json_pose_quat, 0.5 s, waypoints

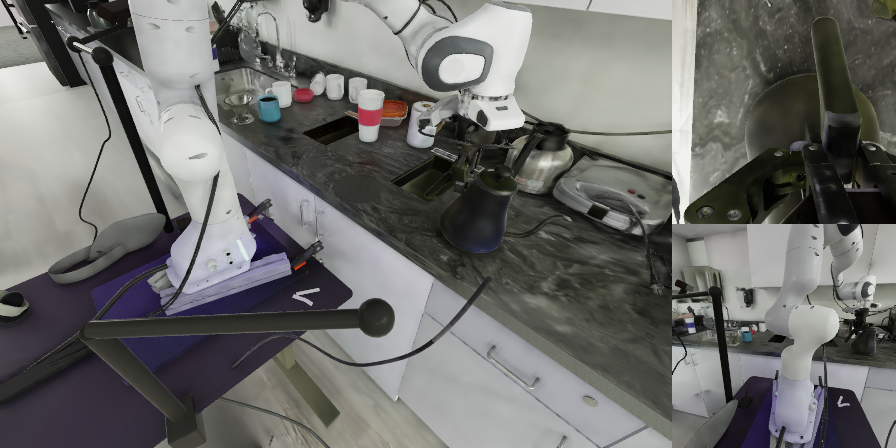R 437 -364 127, 2 -3 -100, 98 18 1, 19. Camera -181 -624 549, 50 56 -67, 74 -67 0
{"arm": {"position": [0.437, -0.364, 0.127], "rotation": [0.017, 0.639, 0.769, -0.005], "gripper": 0.019}}

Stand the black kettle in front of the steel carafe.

{"arm": {"position": [0.428, -0.368, 0.114], "rotation": [0.007, 0.629, 0.777, -0.007], "gripper": 0.000}}
